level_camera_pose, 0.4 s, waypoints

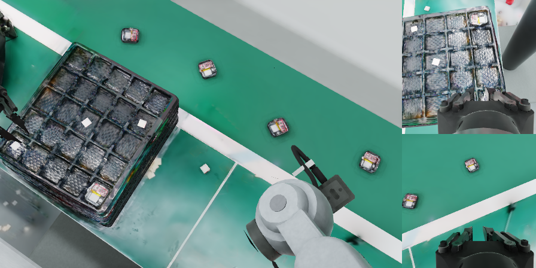R 211 863 151, 30 93 21, 58 0 -82, 22. L -349 828 289, 31 93 -19, -57 2 -82, 22. Camera 973, 0 94 33, 100 0 0
R553716288530593521558500418022 L413707322531593481443502418022

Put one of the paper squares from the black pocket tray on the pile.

R553716288530593521558500418023 L401708324528593478435502424023
